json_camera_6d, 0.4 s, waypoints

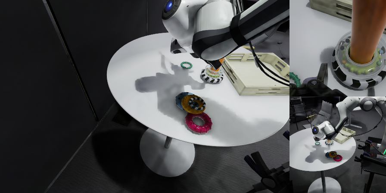R 285 -150 616, 64 25 73, 42 68 -61, 88. Camera 439, 1 -69 -72
{"arm": {"position": [0.285, -0.150, 0.616], "rotation": [0.642, -0.694, -0.327, 0.421, 0.675, -0.606], "gripper": 0.088}}

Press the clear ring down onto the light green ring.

{"arm": {"position": [0.270, -0.158, 0.591], "rotation": [0.648, -0.698, -0.303, 0.417, 0.659, -0.626], "gripper": 0.088}}
